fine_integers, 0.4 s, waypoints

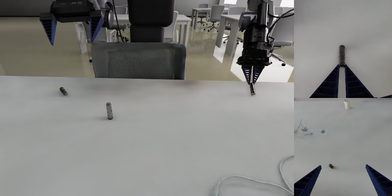R 436 -218 237, 79 13 -60, 13 -99 -4, 103. L 267 419 33, 64 -15 -76, -23 -97 0, 15. Camera 902 -6 330, -86 -1 -51, -2 100 0
43559,-21760,23651,-27240,-1535,-13524,10340,26655,41942,3261,28478,-3282,10628,1470

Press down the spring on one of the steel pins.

43559,-21760,23651,-27240,-1535,-13524,10340,29039,41985,5589,29697,-6816,4394,0
